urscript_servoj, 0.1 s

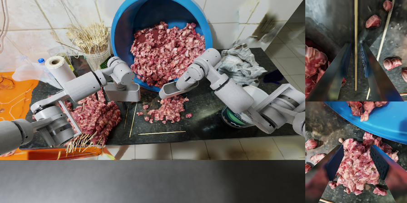R joints -42 91 45 -74 24 88 24, 523 -93 82, 37 15 -92, 36 -93 0, 45. L joints -133 -105 146 -53 -28 90 -51, 490 141 16, 0 -1 -100, -5 -100 1, 17. Torso joints 223. Base. Head 0 56. Camera 61 2 710, 56 0 -83, 0 -100 0
servoj([-0.7258, 1.5851, 0.7780, -1.2997, 0.4174, 1.5350, 0.4217]) # right
rq_move(132) # right
servoj([-2.3296, -1.8391, 2.5565, -0.9230, -0.4903, 1.5711, -0.8818]) # left
rq_move(209) # left
set_torso([0.223])
set_base([0.000, 0.000, 0.0000])
set_head([-0.0001, 0.9760])

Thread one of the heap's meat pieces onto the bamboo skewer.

rq_move(136) # right
servoj([-2.3292, -1.8415, 2.5566, -0.9105, -0.4892, 1.5616, -0.8774]) # left
rq_move(208) # left
